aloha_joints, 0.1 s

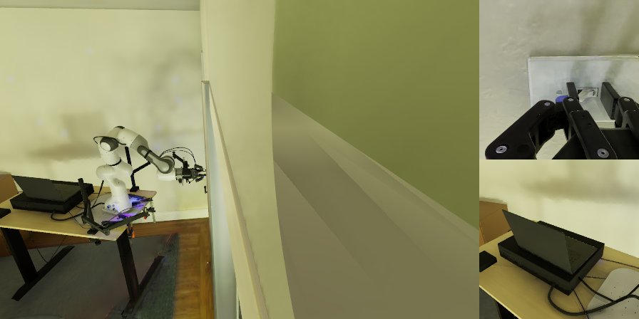R joints -70 15 67 -122 152 142 -80, -731 7 313, -97 -24 0, 0 0 100, 28. Camera -1207 1595 1154, 14 -90 -41, -99 -15 0
[-1.214, 0.260, 1.169, -2.124, 2.647, 2.485, -1.402, 0.34]

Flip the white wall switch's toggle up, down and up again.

[-1.203, 0.273, 1.161, -2.109, 2.650, 2.494, -1.410, 0.34]
